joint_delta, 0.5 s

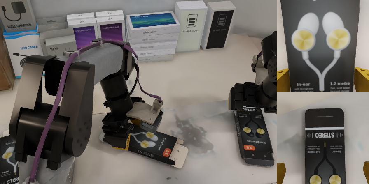R joints -19 83 51 -34 3 3, 302 -341 86, 36 -18 -92, -38 -92 4, 92. L joints -30 133 107 -74 18 100, 332 -13 37, -29 -19 -94, -77 63 11, 73. Camera -77 76 620, 68 -18 -71, -25 -97 0

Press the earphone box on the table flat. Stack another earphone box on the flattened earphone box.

R496535425613497497501 L499493553450496498516
